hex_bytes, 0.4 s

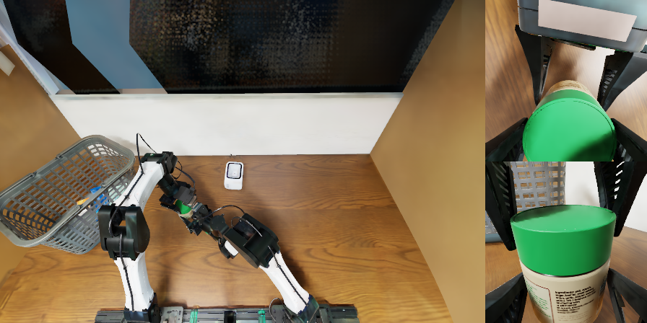R -226 814 404, -83 4 55, 55 1 83, 67. L -238 765 413, 27 95 -13, -40 -1 -92, 66. Camera 916, 0 77 64, 100 0 0

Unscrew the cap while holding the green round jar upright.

80D7FF80080080080069980E81A80595681B3CC6DE
